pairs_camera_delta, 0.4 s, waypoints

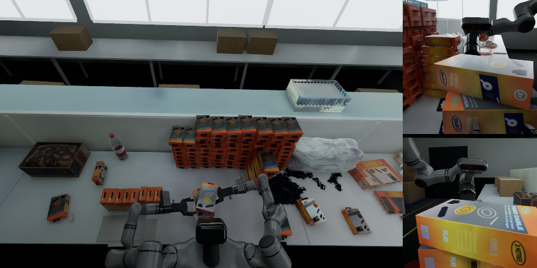R 63 387 1122, -95 30 10, -17 -75 64, 66. L -51 431 1073, 89 12 43, 21 75 -63, 66. Camera 1353, 3 -65 -76

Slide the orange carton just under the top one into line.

R: position x=-3 y=+1 z=+1 rotation rx=-0.1 ry=-0.6 rz=+0.5 | L: position x=+2 y=+1 z=+1 rotation rx=+0.0 ry=+0.3 rz=-0.8
